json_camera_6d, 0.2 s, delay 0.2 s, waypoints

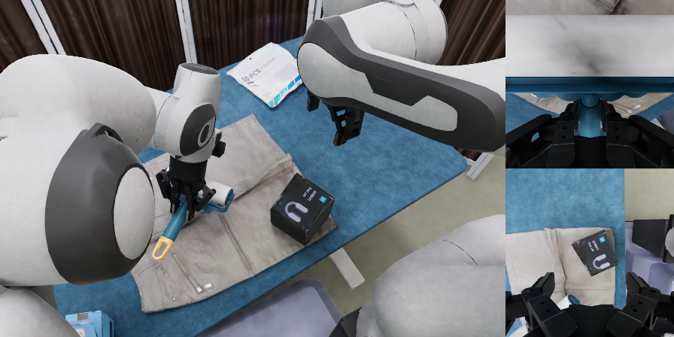R 135 -82 758, -1 56 83, 45 75 -49, 85. L -154 94 900, -18 82 53, 92 34 -21, 24. Camera 903, 0 -56 -83
{"right": {"position": [0.135, -0.082, 0.758], "rotation": [0.895, -0.364, 0.259, 0.447, 0.746, -0.494], "gripper": 0.085}, "left": {"position": [-0.154, 0.094, 0.900], "rotation": [0.353, -0.452, 0.819, 0.917, 0.340, -0.208], "gripper": 0.024}}

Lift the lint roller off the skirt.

{"right": {"position": [0.129, -0.080, 0.759], "rotation": [0.908, -0.331, 0.257, 0.418, 0.761, -0.496], "gripper": 0.055}, "left": {"position": [-0.146, 0.079, 0.904], "rotation": [0.109, -0.501, 0.859, 0.993, 0.100, -0.068], "gripper": 0.000}}
